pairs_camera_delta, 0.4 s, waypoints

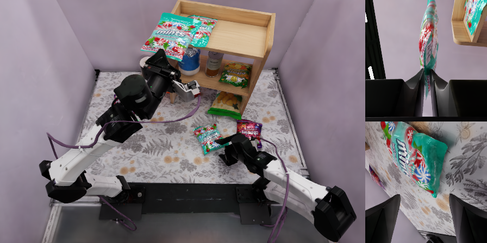R 179 126 952, -26 -17 95, 29 93 25, 72. L -58 -195 584, 41 -84 35, 6 41 91, 7. Camera 951, -2 -51 -86

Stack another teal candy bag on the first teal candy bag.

R: position x=-1 y=+0 z=+0 rotation rx=-0.1 ry=-0.3 rz=-0.1 grip=+1 | L: position x=+63 y=-97 z=+74 rotation rx=-3.2 ry=-3.6 rz=-2.9 grip=-7
